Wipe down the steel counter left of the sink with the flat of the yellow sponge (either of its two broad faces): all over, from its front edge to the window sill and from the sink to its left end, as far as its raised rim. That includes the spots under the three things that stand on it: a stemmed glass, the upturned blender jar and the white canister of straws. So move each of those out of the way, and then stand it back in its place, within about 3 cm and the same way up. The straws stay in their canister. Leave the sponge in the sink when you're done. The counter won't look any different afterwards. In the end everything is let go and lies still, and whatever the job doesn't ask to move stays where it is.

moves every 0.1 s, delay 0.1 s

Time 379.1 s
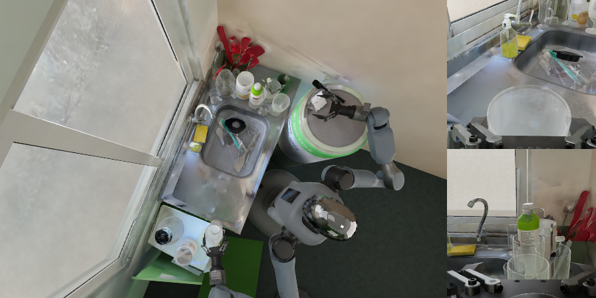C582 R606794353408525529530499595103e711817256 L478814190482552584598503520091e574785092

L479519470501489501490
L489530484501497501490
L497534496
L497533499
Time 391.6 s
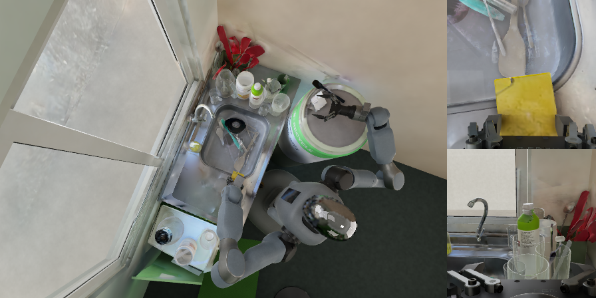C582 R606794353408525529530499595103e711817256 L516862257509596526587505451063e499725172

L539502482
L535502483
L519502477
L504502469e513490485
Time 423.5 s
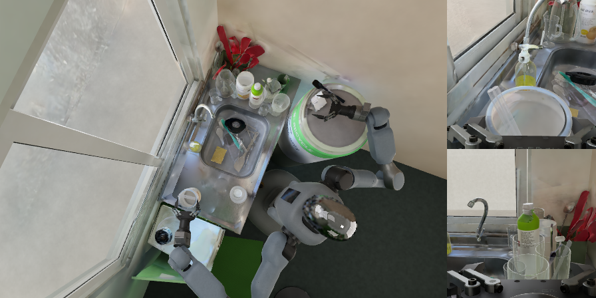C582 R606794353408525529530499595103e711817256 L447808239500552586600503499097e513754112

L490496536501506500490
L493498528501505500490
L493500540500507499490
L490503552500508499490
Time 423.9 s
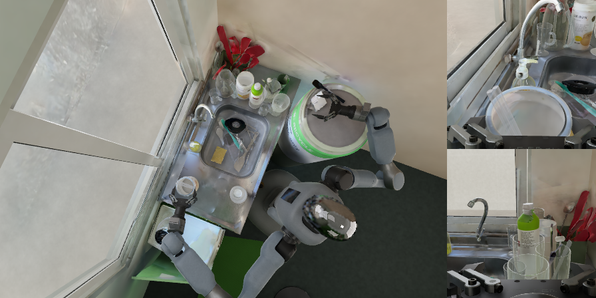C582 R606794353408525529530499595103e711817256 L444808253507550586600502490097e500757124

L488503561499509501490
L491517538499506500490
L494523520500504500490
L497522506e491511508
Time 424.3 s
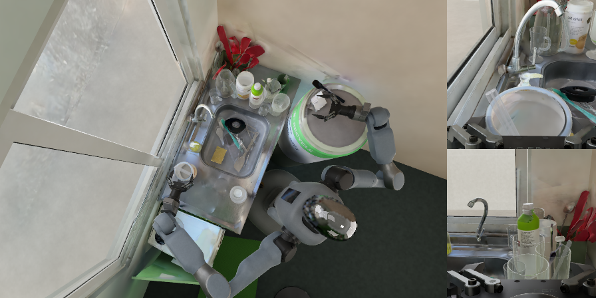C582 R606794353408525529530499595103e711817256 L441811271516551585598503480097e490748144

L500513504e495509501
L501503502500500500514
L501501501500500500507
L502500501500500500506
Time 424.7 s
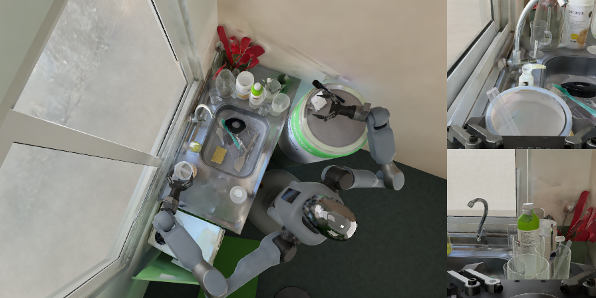C582 R606794353408525529530499595103e711817256 L441816272517551585598502480099e487751146

L502500501
L502500501
L502499501
L502499501
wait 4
L499488496
L498476492
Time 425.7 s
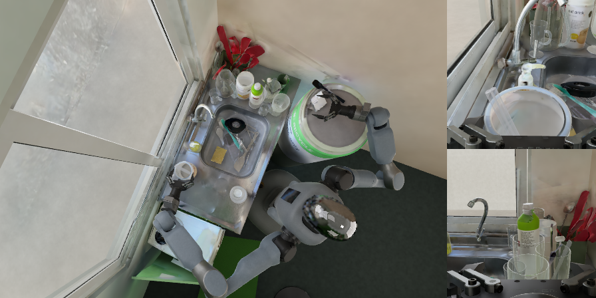C582 R606794353408525529530499595103e711817256 L441816272517551585598502479102e488751146

L494464484
L492460477
L486473461501495501500
L483489447503491501500
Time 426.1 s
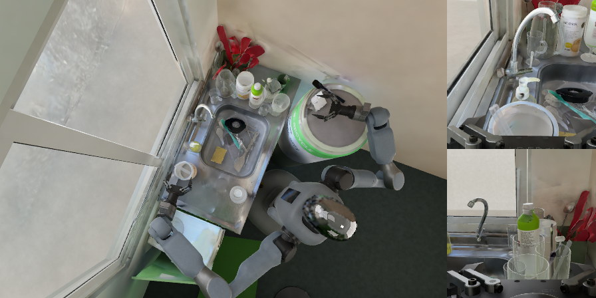C582 R606794353408525529530499595103e711817256 L440802265516551585598503480102e492751139

L484505438504489499500e522546440
L487507438504490500500e523561443
L487506439505490500500
L487504440505489500500
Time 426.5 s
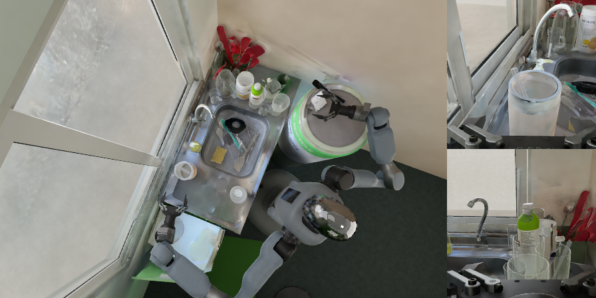C582 R606794353408525529530499595103e711817256 L432804239503548588600504495102e501770119

L486503442506489500500
L484496440508488500500e524588497
L483498436507489500500e527539491
L483507435503490500500
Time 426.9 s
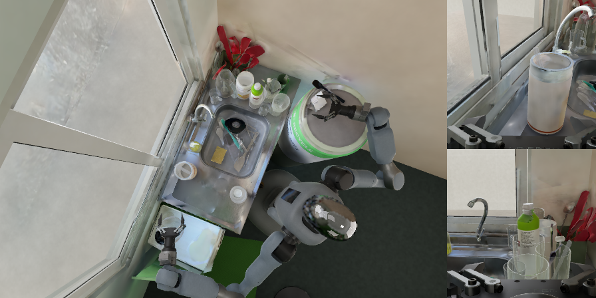C582 R606794353408525529530499595103e711817256 L427805214490542590599504510102e510809112

L482512435503490499500
L483509435504490500500e522506488
L483508437504491500500e520497486
L484512438502491499500
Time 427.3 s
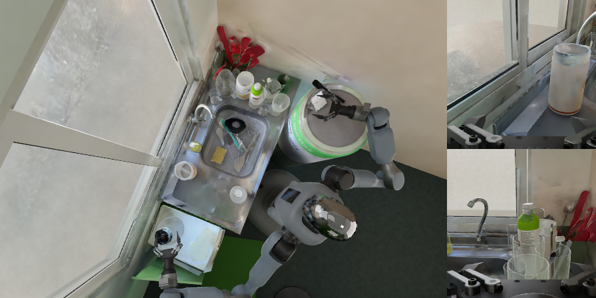C582 R606794353408525529530499595103e711817256 L420808188478537590597503522102e518815108

L487509450502492499500
L490506462502494500500e510492491
L495504480501497500500e507489492
L497505492
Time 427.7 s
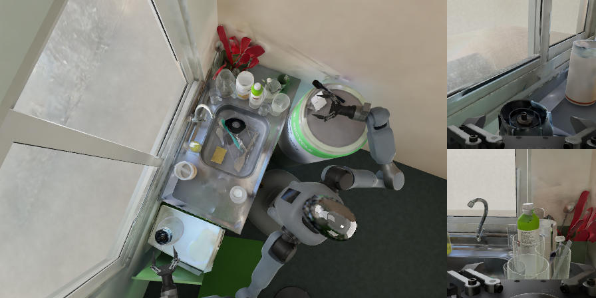C582 R606794353408525529530499595103e711817256 L416810171470534589595502531102e523814105

hold
hold
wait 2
L498507507
L498514515
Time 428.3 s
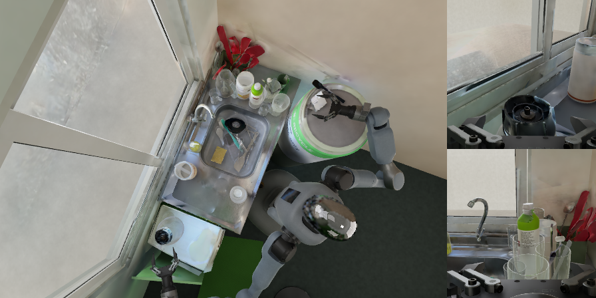C582 R606794353408525529530499595103e711817256 L415811170469535589595502532102e523813104

L498518523
L496517526e501491496
L495514527e499487496
L496516525
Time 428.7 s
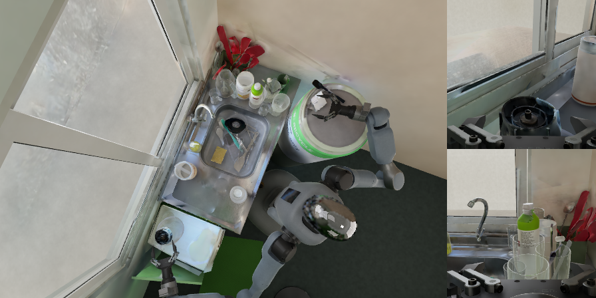C582 R606794353408525529530499595103e711817256 L413816179469534589595502532102e523812104

L496512520
L497508517
L498503510499500500460
L500502504499500500460
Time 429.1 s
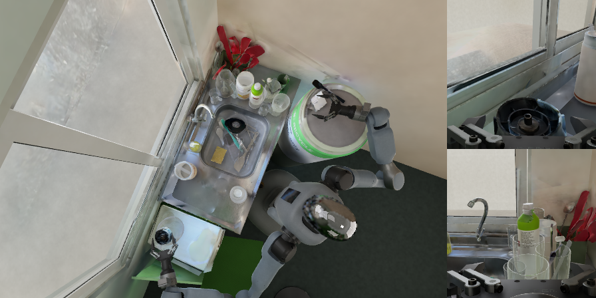C582 R606794353408525529530499595103e711817256 L411821186469535588595502532098e522809104

L501500501500500500465
L500500500500500500484
L500500500500500500483
L500500500500500500483
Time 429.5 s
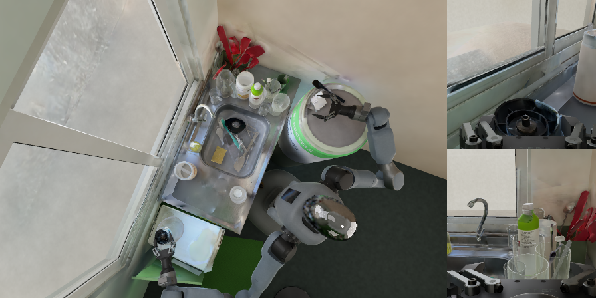C582 R606794353408525529530499595103e711817256 L411821187470535588595502532076e521809104

L500500500
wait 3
L500490500
L499480500
L500463501
L500446503
L504436510503501504490
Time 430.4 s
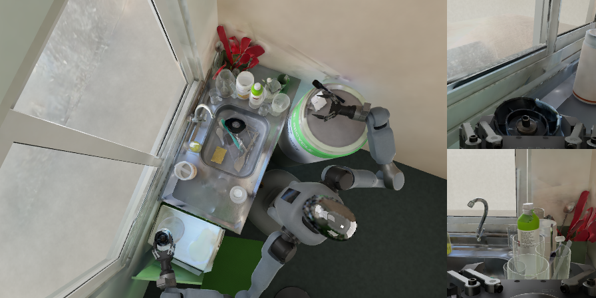C582 R606794353408525529530499595103e711817256 L411817185470539587594499533076e521808104

L510438515503501504490e497487498
L526459528502502503490e509497494
L538475540502502503490
L548486546502503502490
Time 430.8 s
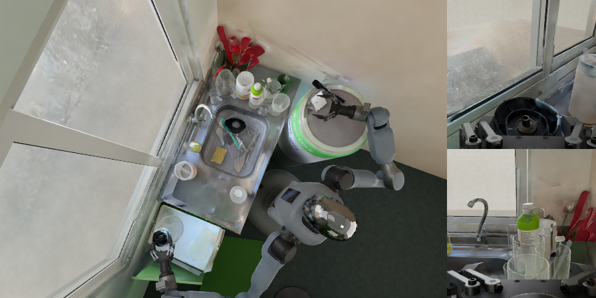C582 R606794353408525529530499595103e711817256 L416802191468538587594500535076e522806103

L548485546502503503490
L546481545502503504490e517502493
L546481544502503504490e516496492
L547486543501503503490
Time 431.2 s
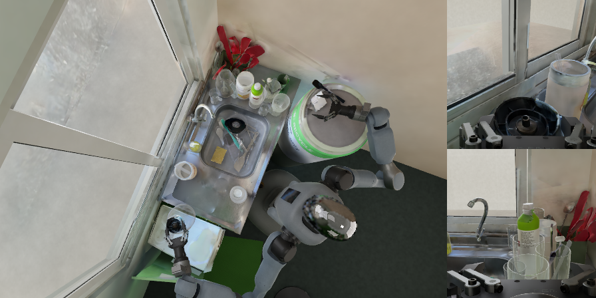C582 R606794353408525529530499595103e711817256 L432802207468538587594500534076e529811101

L546489542502502503490
L547487543502502503490
L546488542501502503490e508483492
L546489541501503503490
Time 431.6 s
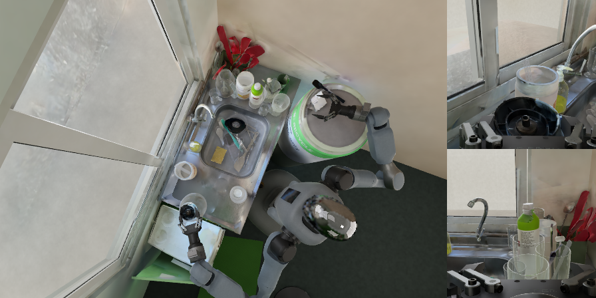C582 R606794353408525529530499595103e711817256 L449801223468538587594500534076e534808098

L545489542502503503490
L540496538502502502490e499487497
L536508532e500482496
L520511518501501502490
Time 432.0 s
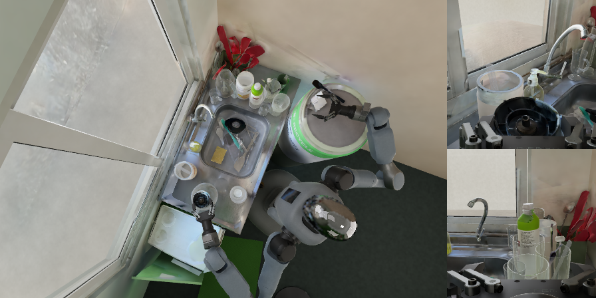C582 R606794353408525529530499595103e711817256 L465803237469538587594500533076e535803097

L507507508502501503490
L500505506502500502490
L501503509503500502490e498484498
L502501507502501501528e498485498
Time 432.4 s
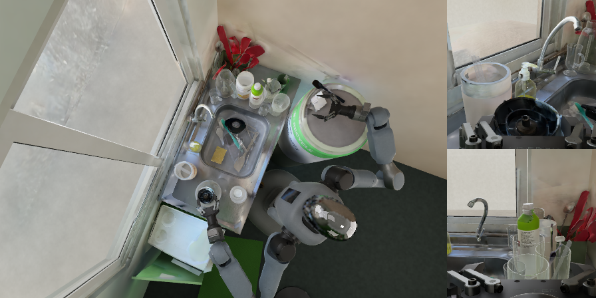C582 R606794353408525529530499595103e711817256 L468808241469537588595502532076e535800096

L502500502500501500528
L500499500500500500523
L500500500500500500507
hold
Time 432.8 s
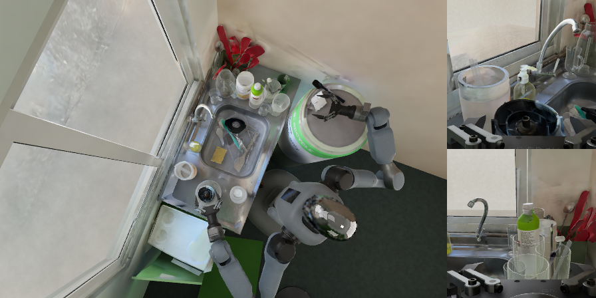C582 R606794353408525529530499595103e711817256 L468808243469535588595502532102e535797096

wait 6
L501490496
L503480492
L503468485
L504462481e514494495
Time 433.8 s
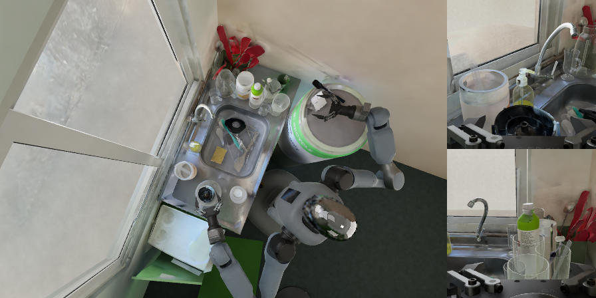C582 R606794353408525529530499595103e711817256 L470803240470536588595502531103e537797095

L504466468e530491491
L504478456
L503487446
L504490443e557492494
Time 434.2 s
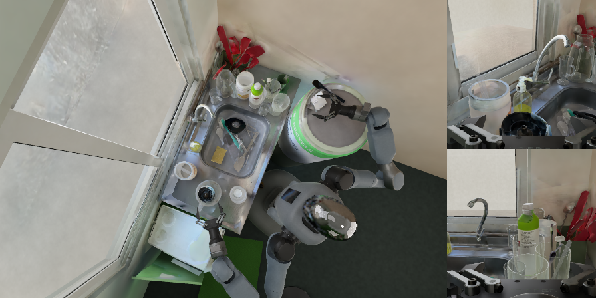C582 R606794353408525529530499595103e711817256 L473791227471536589595502530103e549796093

L503492444e557482496
L502495446
L501495457
L499495467e529478502
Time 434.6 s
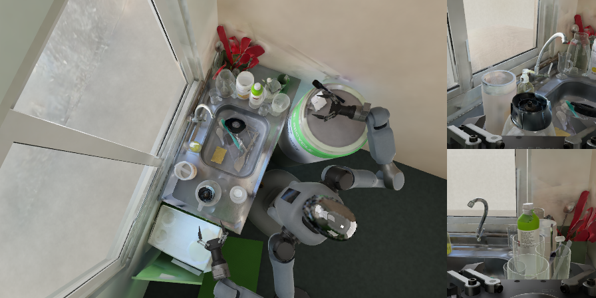C582 R606794353408525529530499595103e711817256 L476788206471535589595502531103e569793091

L499498483e518479501
L498502492
hold
hold
